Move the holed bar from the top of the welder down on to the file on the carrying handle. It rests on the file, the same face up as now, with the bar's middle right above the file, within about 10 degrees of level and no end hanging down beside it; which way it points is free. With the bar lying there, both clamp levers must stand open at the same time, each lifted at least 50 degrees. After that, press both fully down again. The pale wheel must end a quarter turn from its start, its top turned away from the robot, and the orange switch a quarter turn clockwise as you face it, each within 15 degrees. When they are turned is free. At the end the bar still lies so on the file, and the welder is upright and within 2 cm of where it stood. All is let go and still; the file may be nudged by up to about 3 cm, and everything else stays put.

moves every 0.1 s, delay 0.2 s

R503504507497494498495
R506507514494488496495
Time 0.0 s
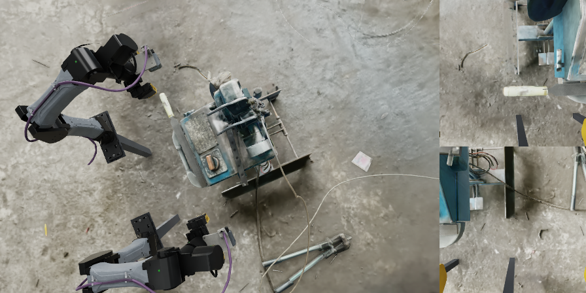C583 R502736210542588520539502408093 L446736334543588519541500409094

R510511521491482494493
R513512524490478492495
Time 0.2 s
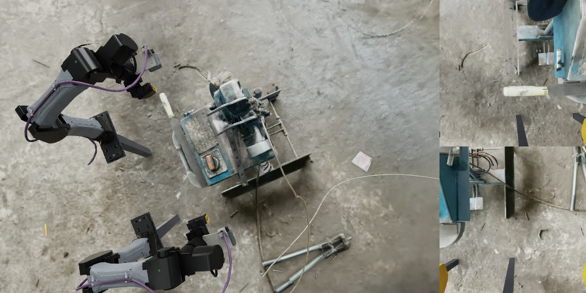C583 R502737210542588520541501409090 L446736334543588519541500409094

R515512523489478491492
R517512523488477490494
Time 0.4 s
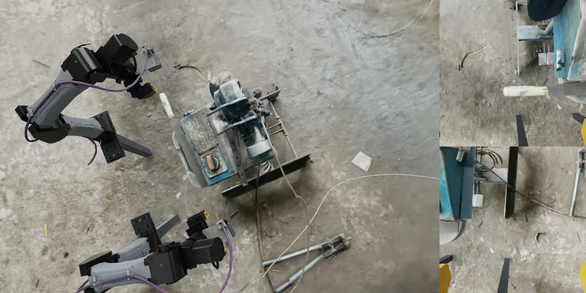C583 R502739214542588521550497413086 L446736334543588519541500409094

R517511524488477490492
R518511524488477489495
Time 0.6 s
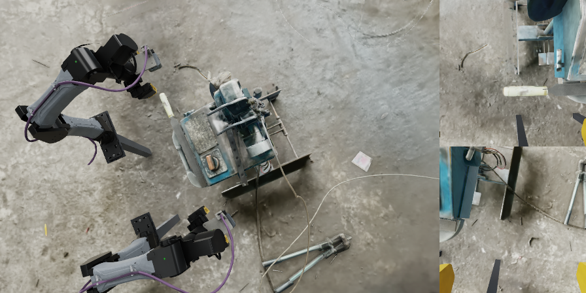C583 R504741218542588522559492420081 L446736334543588519541500409094

R518511524488477489492
R517512524488476489494
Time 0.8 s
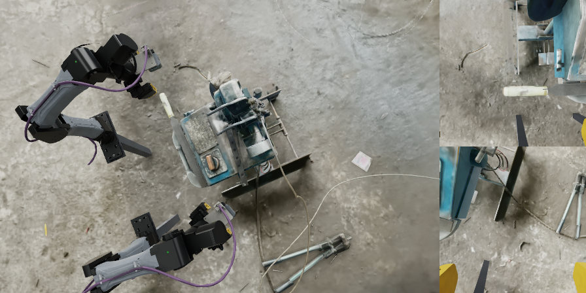C583 R505743222543588522568485428076 L446736334543588519541500409094

R517511525488476489492
R517512525488476490495
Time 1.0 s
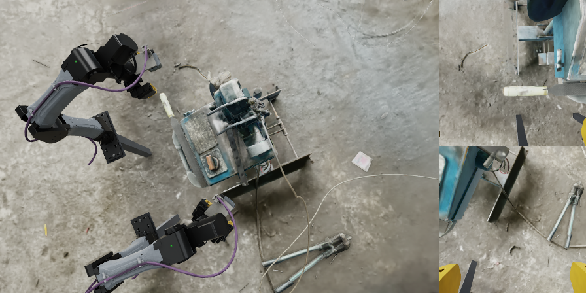C583 R507745226543587523575479437071 L446736334543588519541500409094

R517511525488476489492
R517512525488476489495
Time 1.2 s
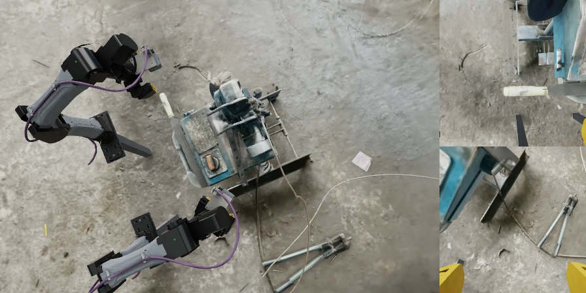C583 R509747230544587523581473448067 L446736334543588519541500409094

R516512525488476489492
R516512526488476490495
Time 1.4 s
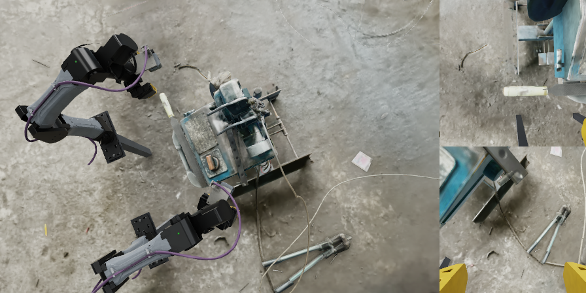C583 R510749234545586524585467459062 L446736334543588519541500409094

R516512526488476490492
R515512526488476490495
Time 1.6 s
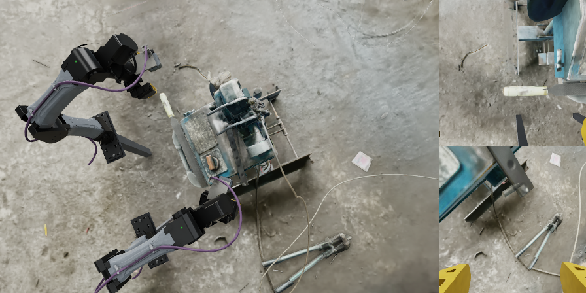C583 R512751237545586525588462471058 L446736334543588519541500409094

R512508519491482492500
R511507517492484492494
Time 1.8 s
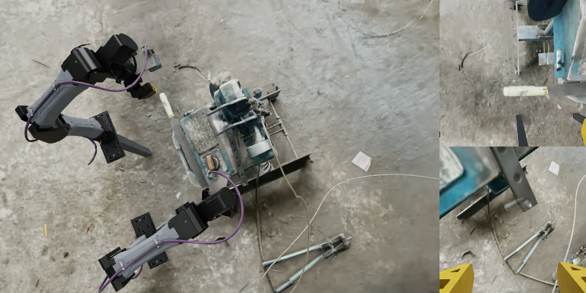C583 R514753241545585526589457484053 L446736334543588519541500409094

R510507516493485493494
R509507517493485493500
